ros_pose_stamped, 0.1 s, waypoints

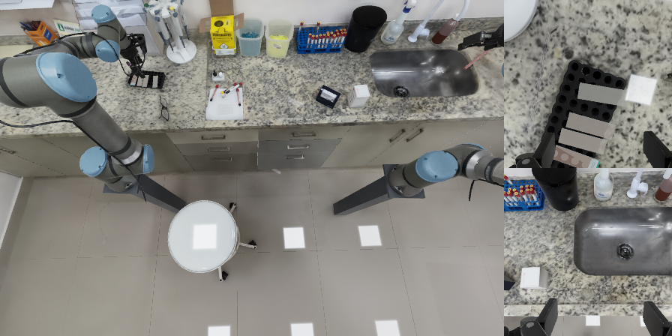R 363 -715 399, 47 2 -88, 2 -100 -1, 87. L 518 601 107, 5 -4 -100, -96 -28 -4, 88. Camera -309 27 1039, 32 2 -95, 2 -100 -1
right_pose: {position: {x: 0.3635, y: -0.7147, z: 0.3993}, orientation: {x: -0.970, y: -0.008, z: -0.243, w: 0.010}}
right_gripper: {position: 0.0874}
left_pose: {position: {x: 0.5179, y: 0.6013, z: 0.1066}, orientation: {x: -0.799, y: 0.600, z: -0.031, w: 0.001}}
left_gripper: {position: 0.0876}

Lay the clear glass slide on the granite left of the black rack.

left_pose: {position: {x: 0.5168, y: 0.5689, z: 0.0557}, orientation: {x: -0.740, y: 0.673, z: 0.000, w: -0.002}}
